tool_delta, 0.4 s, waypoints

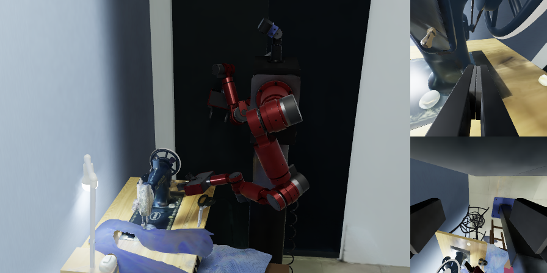R 72 718 2272, -22 97 4, 97 22 -10, 78. L -108 872 1735, -85 36 38, 41 0 91, 0. Camera 932, 0 34 94, 100 0 0

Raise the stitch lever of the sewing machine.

L496486493496499502499
